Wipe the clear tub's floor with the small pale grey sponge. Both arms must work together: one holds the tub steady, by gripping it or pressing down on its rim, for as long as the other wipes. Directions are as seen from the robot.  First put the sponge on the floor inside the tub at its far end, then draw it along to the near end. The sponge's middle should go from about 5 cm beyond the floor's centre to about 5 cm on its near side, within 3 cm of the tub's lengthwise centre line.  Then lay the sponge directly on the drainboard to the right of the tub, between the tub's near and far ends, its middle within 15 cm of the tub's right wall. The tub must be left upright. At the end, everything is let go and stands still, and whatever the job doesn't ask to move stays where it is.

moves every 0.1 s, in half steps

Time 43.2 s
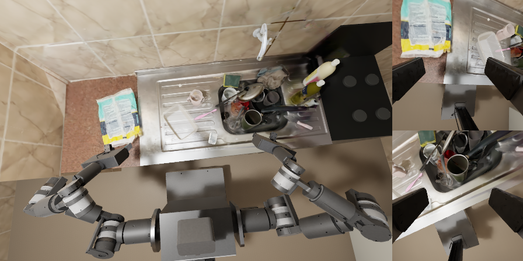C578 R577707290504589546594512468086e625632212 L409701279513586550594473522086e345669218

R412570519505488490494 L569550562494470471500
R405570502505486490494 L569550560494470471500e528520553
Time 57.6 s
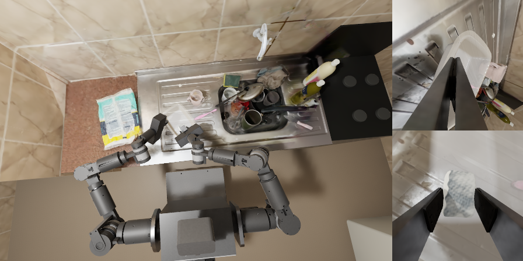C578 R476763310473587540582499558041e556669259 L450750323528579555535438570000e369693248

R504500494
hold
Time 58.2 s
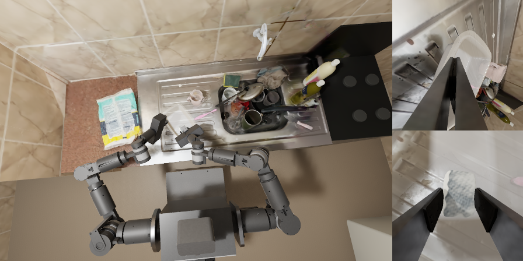C578 R477762310473588539582500557041e557668259 L450750323528579555535438570000e369693248

R496458506502500500490 L500486500
R493436509504498502490 L500474498
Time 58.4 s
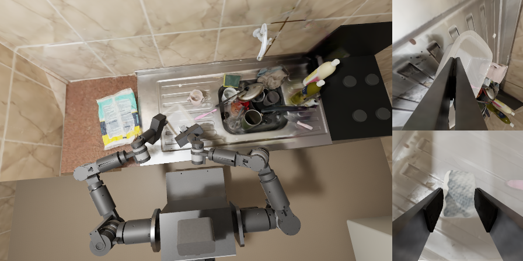C578 R476757310473588540582499557041e557667259 L450749322528579554535439571000e369692248

R503426512506498504490 L495456492
R517426515506498504490 L487440489
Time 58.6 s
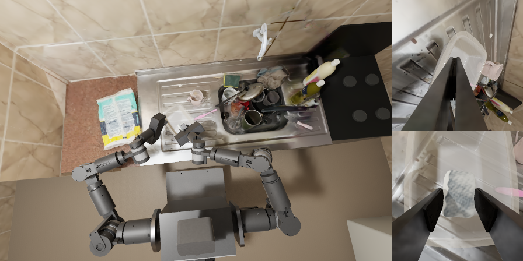C578 R477750312471586541582500557041e560663258 L449744321528579554535439571000e369689247

R545446518508496505490 L472436472500500500527
R567468520507496507490 L458436456500500500527
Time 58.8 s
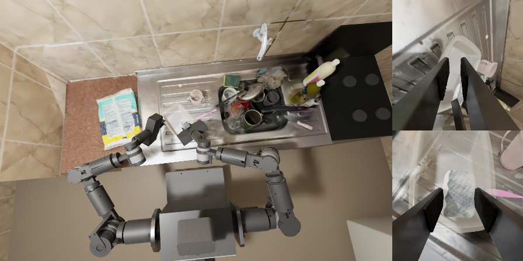C578 R482745313469585543581500559041e567658258 L446737318528579554535439571021e365686245

R590486526509496507490 L443442443500500500540
R604496529511496509490 L435448434500500500540
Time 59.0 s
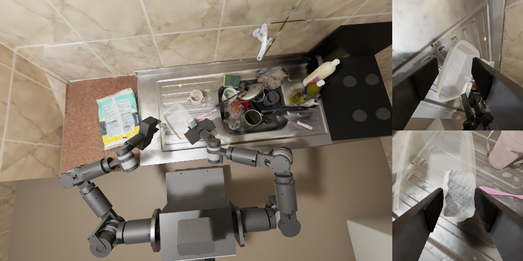C578 R492744315466583545580500560041e576654258 L440731311528579554535439571055e359684240

R600508527511496509490 L439456439500500500539
R592516524511494507490e562468479 L446462445502500500523
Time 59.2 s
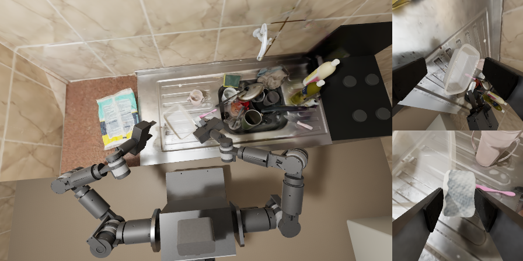C578 R503746318463580548579501561041e584650257 L434727305528579554536439571083e354683236

R567536516510494505490 L463474463502500500506e468510473
R545552512508496505490 L476484478e483514487
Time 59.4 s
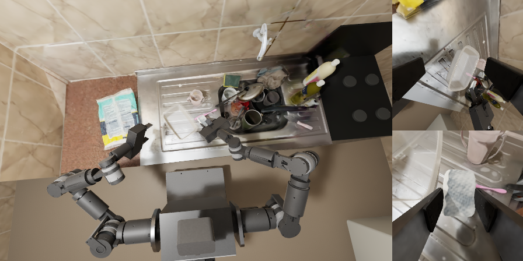C578 R509749319460577550579501562041e589650256 L430724301528579555536439570086e350684233

R522564504506494502490 L489494491
R508568503504496500490 L496498498
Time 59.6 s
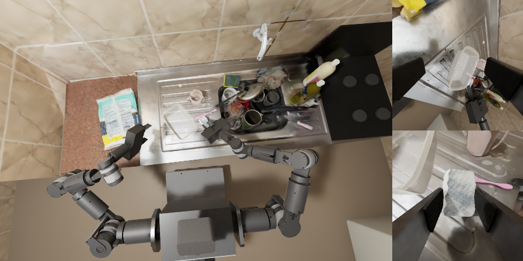C578 R511757320459576551577500563041e593657261 L429723301528579555536439570086e350685233

R500554500
R500540500
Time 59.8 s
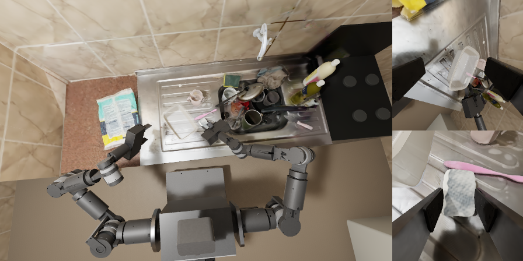C578 R511762319459576550577500564041e594661264 L429723301528579555536439570086e350685233

R500526498
R500516500e509522511 Le503514506
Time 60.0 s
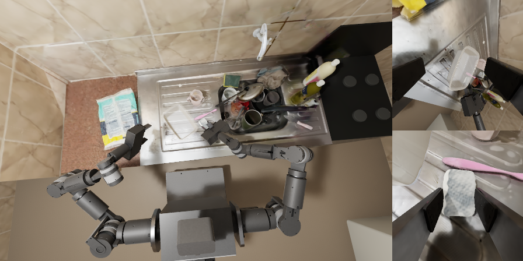C578 R511764319459576550577499564041e595664266 L429723301528579555536439570086e350685233

R500506500 Le503514506
hold
